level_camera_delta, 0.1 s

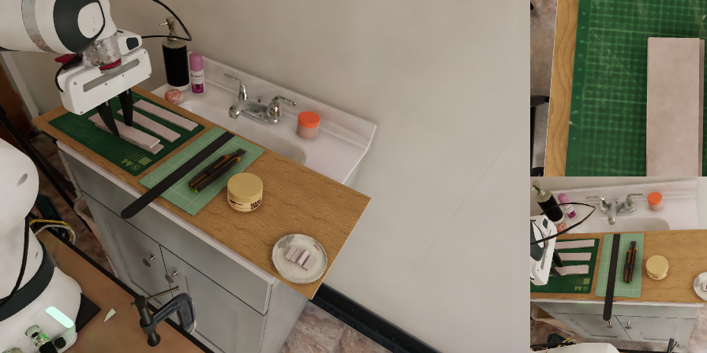R -291 477 631, 1 100 0, 49 0 87, 29. Camera 533, 5 70 72, 100 -7 0

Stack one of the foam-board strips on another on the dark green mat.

R502516512501500501493
